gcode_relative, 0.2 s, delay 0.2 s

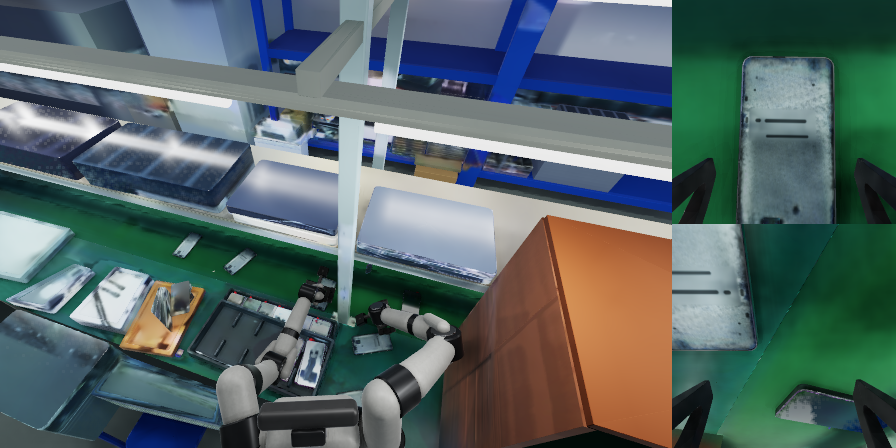R 414 -273 60, 3 -29 -96, 99 10 0, 89. L 579 -7 48, 50 -21 -84, -38 -93 1, 88. Camera -104 -43 1264, 67 -3 -74, -4 -100 0

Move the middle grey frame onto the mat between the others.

T1 G91 G1 X0.0 Y0.0 Z0.0 A0.0 B0.0 C0.0 S90.0
T2 G91 G1 X1.1 Y-0.7 Z-2.1 A0.0 B0.0 C0.0 S90.0
